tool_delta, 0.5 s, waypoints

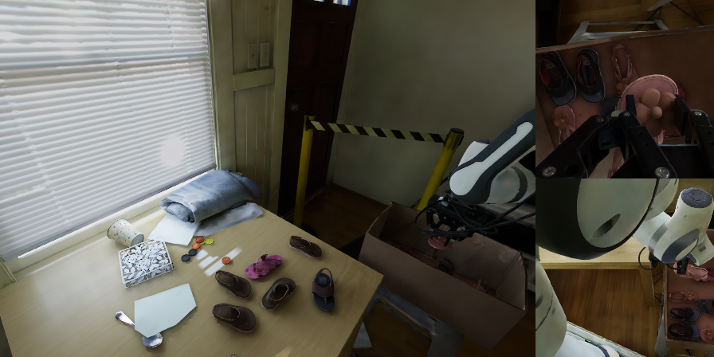R 588 599 629, -3 100 -2, -66 0 75, 38. Camera 754, 2 52 85, 100 -3 0

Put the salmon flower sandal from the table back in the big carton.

R399410511502491478462
